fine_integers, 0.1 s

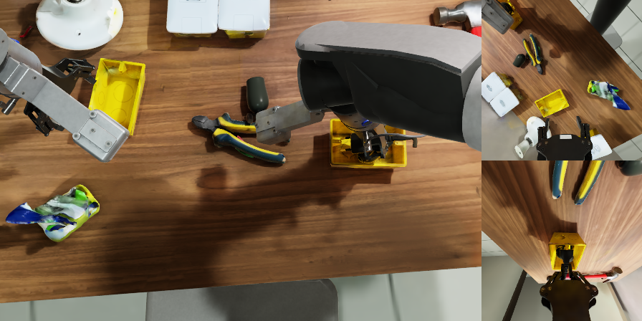R 385 -200 60, 1 -41 -91, 100 1 1, 9. L 411 240 125, 13 -11 -99, -80 57 -17, 70. Camera 153 -4 850, 24 1 -97, 2 -100 -1
38493,-19987,5983,19717,19885,-4178,867,41084,23968,12509,-14079,27268,-2428,7040

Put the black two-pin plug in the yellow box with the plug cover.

38279,-19907,5267,19841,19879,-4190,0,41096,23985,12514,-14088,27255,-2409,7040
